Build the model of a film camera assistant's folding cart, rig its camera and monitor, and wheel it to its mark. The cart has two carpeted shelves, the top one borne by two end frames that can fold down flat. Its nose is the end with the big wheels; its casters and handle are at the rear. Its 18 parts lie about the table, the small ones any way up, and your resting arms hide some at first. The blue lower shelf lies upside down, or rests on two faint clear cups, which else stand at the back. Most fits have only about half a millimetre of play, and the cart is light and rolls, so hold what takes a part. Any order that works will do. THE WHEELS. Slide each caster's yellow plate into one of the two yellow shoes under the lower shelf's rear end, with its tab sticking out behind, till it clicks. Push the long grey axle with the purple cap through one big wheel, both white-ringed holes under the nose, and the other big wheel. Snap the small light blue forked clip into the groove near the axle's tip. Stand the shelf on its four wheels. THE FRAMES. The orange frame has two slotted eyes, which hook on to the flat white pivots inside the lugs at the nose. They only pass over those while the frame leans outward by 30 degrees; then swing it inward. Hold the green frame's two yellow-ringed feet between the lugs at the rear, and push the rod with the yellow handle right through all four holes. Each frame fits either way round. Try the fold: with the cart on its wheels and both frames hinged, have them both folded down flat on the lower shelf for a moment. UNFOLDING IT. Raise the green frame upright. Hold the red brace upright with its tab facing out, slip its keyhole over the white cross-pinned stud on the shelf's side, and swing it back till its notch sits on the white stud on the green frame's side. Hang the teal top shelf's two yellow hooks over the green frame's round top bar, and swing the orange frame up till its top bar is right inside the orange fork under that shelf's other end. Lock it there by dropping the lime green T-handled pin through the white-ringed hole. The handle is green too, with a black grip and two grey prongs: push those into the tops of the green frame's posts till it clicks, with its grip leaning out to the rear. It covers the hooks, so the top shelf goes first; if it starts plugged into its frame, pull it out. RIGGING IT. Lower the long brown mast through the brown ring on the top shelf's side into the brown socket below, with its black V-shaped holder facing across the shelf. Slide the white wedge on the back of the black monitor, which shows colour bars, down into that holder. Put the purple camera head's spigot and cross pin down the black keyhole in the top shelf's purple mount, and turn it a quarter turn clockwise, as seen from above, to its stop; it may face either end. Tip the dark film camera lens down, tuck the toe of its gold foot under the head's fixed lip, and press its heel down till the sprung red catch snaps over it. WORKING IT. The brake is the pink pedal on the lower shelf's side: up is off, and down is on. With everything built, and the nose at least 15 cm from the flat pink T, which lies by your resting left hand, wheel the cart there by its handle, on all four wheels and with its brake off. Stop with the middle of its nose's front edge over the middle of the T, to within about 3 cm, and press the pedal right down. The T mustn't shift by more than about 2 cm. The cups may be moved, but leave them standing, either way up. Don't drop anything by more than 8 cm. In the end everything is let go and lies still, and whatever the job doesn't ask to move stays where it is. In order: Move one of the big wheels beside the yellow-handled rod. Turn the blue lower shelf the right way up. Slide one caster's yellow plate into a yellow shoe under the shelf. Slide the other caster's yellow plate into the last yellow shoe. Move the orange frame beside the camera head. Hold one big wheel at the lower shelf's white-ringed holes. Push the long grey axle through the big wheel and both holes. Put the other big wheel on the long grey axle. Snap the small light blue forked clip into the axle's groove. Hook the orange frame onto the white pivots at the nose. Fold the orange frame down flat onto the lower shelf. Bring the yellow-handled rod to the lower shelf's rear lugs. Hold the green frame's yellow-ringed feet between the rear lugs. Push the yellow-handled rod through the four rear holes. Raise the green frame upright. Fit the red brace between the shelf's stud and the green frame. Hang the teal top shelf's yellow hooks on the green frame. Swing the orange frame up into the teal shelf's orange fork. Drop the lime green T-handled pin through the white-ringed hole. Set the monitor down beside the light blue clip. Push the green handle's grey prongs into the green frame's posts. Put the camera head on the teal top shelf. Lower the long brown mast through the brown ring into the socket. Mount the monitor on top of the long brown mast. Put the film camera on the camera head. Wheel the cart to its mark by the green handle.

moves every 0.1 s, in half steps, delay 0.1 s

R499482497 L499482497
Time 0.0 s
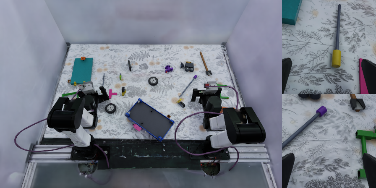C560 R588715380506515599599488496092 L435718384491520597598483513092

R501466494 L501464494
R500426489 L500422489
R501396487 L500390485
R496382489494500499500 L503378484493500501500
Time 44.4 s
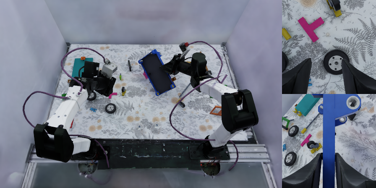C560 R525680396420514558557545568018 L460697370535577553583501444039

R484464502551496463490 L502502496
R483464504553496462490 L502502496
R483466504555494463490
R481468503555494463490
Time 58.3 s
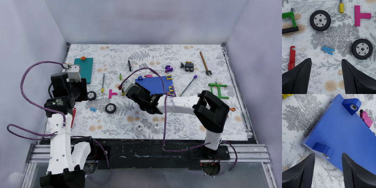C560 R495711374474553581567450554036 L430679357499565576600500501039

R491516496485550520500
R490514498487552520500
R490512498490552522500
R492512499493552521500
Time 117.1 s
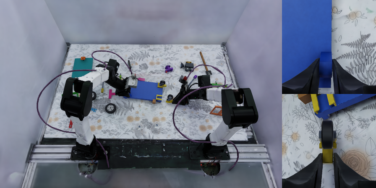C560 R543723365410538518531529591013 L486721372570570492487501401014

R479478517567470516490
R483482514557474514490
R484484511547478512490
R488482508535484511490
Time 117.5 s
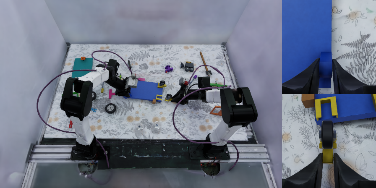C560 R542723367406531517520508598013 L486721372570570492487501401014

R489482504524488510490
R491486500516492509490
R492488499510492507490
R494490499508494506490
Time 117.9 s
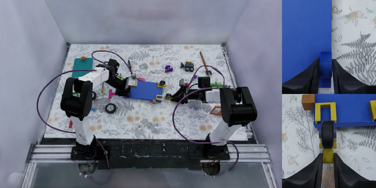C560 R541722367406528517518500598013 L486721372570570492487501401014

R494490499506494507490
R494490499504496506490
R496494500505496504490
R498496499
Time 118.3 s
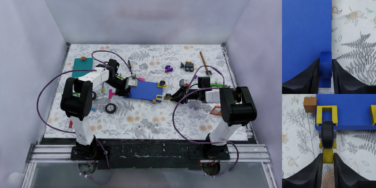C560 R540721367405526515515498599013 L486721372570570492487501401014

hold
hold
hold
hold
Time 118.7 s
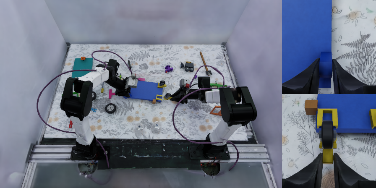C560 R540721367404525515515497599013 L486721372570570492487501401014

R496502500
R489504500498502499490
R488504502
R494502504
R501502507496506498490
R503502508497506497490
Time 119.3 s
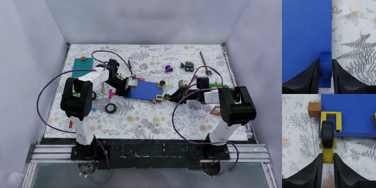C560 R538721366404524513513496599013 L486721372570570492487501401014

R504502506495506496490
R504502506495506496490
R504502506495506496490
R502502505497504497490
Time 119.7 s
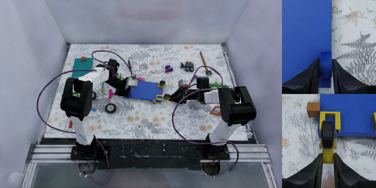C560 R538721367404525514514497599013 L486721372570570492487501401014

R502500505
hold
hold
R499496502
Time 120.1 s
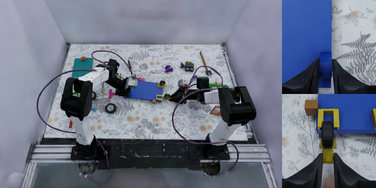C560 R539722367405526515515499599013 L486721372570570492487501401014

R498494504
R498494504
R498494504
R499492506
R499490506
R498490506
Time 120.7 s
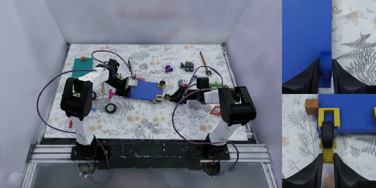C560 R539722367405526515516499599013 L486721372570570492487501401014

R499492502
R500496500
R500496500
hold
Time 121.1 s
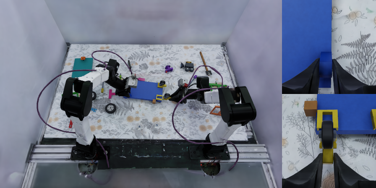C560 R539721367405526515515499599013 L486721372570570492487501401014

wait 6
R496500500
R494500499
R489500500
R488500503
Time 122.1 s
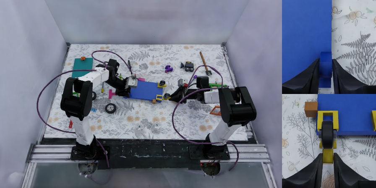C560 R538721367405526515515498599013 L486721372570570492487501401014

R488502503
R487502505
R487502505
R487502505
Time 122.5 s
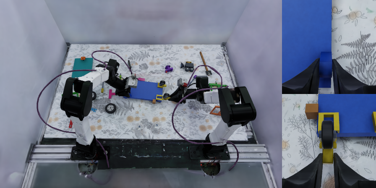C560 R538721367405526515516501599013 L486721372570570492487501401014

R487502505506500501490
R488502503506500501490
R488502503508498501490
R490502502508498501490
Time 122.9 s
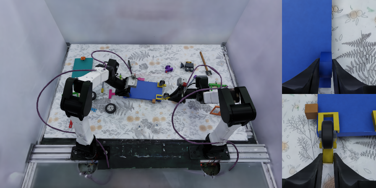C560 R537720368405527516517501599013 L486721372570571492487502401014

R491502500506498501490 L503500497
R491502500506498501490 L503500497
R491502500506498501490 L503500497
R491502500506498501490 L504500495
R491502500506498501490 L504500495
R491502500506498501490 L504500495
R491502500506496501490 L504500495
R491502500506496501490 L504500495
R492502499506496501490 L504500495
R498502499506496502490 L504500495
R503502497506498502490 L504500495
R503502497506498502490 L504500495
R511502496506496502490 L504500495
R515502496506496502490 L504500495
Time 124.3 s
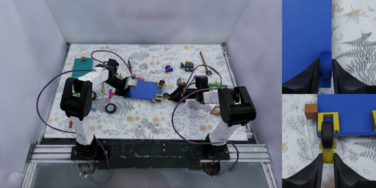C560 R537720368405527516517500599013 L486721372570571492487502401014

R515502496 L504500495
R513502495 L504500495
R512504492 L504500495
R511504494 L504500495
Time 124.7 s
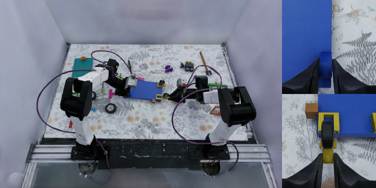C560 R537720368405526515515496599013 L486721372570571492487502401014

R511504494495500502490 L504500495
R511504494495500502490 L504500495
R511504494495502502490 L504500495
R506502496 L504500495
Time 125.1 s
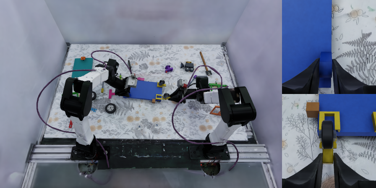C560 R538721367405526515515497599013 L486721372570571492487502401014

R503502497 L504500495
R500502496 L504500495
R500504496 L504500495
R502504496 L504500495
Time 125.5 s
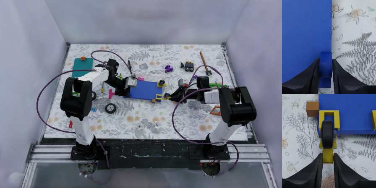C560 R539720367404525515515497599013 L486721372570571492487502401014

R502504496 L504500495
R500504496 L504500495
R502504496 L504500495
R502504496 L504500495
L504500495
L504500495
L504500495
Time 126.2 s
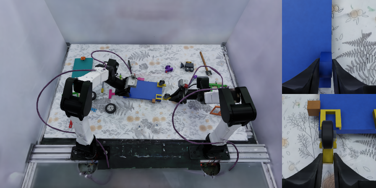C560 R539721367404525515515498599013 L486721372570571492487502401014

L504500495
L504500495
R499496506 L504500495
R497494512 L504500495
R497492512 L504500495
R497492512 L504500495
R497492512 L504500495
R497492512 L504500495
